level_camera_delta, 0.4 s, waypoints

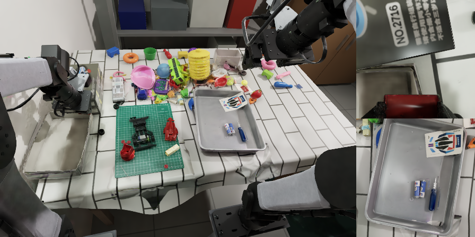R 229 256 401, -8 88 48, 98 -1 19, 94. L -284 496 430, 0 92 38, 100 0 0, 38. Camera 578, 6 77 64, 100 -7 0

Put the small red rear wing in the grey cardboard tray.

L411517496506492500489
